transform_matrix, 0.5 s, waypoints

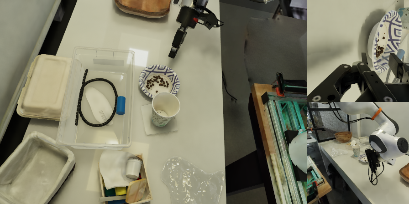R 460 -351 67, 28 70 -65, 25 61 76, 41. Camera 631 216 751, -13 -46 -88, -99 -1 15
matrix: -0.926 0.249 0.283 0.460 0.377 0.606 0.701 -0.351 0.003 0.756 -0.655 0.067; gripper: 0.041

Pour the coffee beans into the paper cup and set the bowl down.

matrix: -0.926 0.249 0.283 0.471 0.377 0.611 0.696 -0.328 0.000 0.751 -0.660 0.048
